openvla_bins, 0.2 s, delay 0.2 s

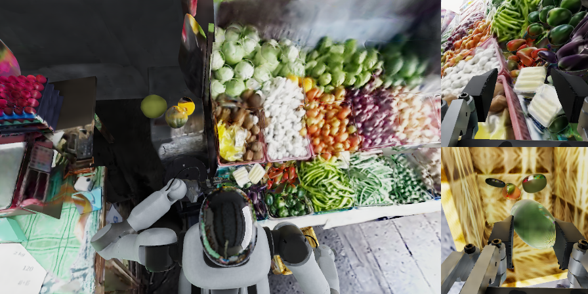R 500 655 1400, -5 37 93, -8 -93 37, 33. L 46 207 1215, 89 3 45, -23 89 39, 56. Camera 1868, 1 -50 -86

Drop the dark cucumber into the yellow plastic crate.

134 141 152 120 137 97 0 128 128 128 128 128 128 148
